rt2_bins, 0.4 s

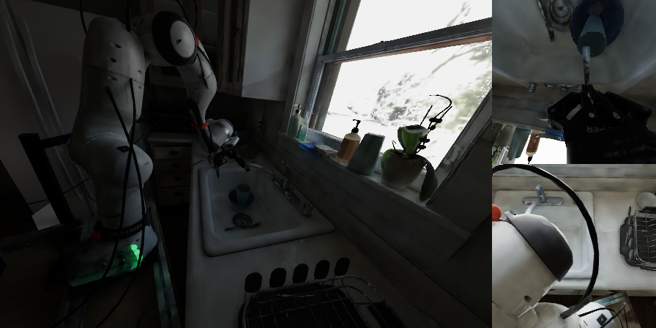R 574 154 89, 60 -39 -70, 42 90 -14, 13. Camera 61 -490 498, 56 72 -42, 82 -57 11

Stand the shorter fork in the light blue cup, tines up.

0 125 128 90 131 121 127 254
